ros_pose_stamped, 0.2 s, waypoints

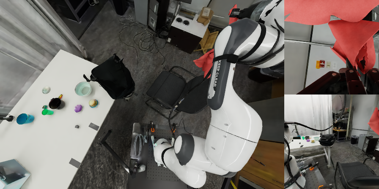R 705 -169 752, 80 -15 -59, 12 99 -8, 11. Camera 204 218 1089, 27 3 -96, 9 -100 0
pose: {position: {x: 0.7047, y: -0.1687, z: 0.7516}, orientation: {x: 0.037, y: 0.890, z: -0.064, w: 0.449}}
gripper: {position: 0.0110}

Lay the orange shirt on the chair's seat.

pose: {position: {x: 0.7050, y: -0.1191, z: 0.7680}, orientation: {x: 0.053, y: 0.884, z: -0.048, w: 0.462}}
gripper: {position: 0.0000}
